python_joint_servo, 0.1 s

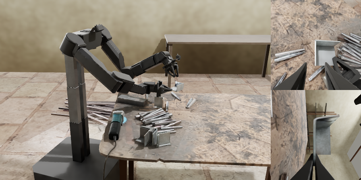R joints -57 8 99 -64 26 -24 58, 598 28 152, 100 10 0, 0 0 100, 3. L joints 42 1 1 79 20 -16 -80, 611 110 230, 60 -40 -69, -42 -89 17, 35. Camera 969 -1739 804, -31 89 -34, 94 33 0
right.servo_j([-0.997, 0.140, 1.719, -1.123, 0.452, -0.423, 1.018])
right.gripper.move(0.003)
left.servo_j([0.726, 0.011, 0.015, 1.376, 0.357, -0.278, -1.401])
left.gripper.move(0.035)

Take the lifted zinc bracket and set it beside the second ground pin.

right.servo_j([-0.996, 0.135, 1.721, -1.119, 0.452, -0.425, 1.022])
right.gripper.move(0.000)
left.servo_j([0.733, 0.013, 0.005, 1.358, 0.340, -0.276, -1.403])
left.gripper.move(0.036)
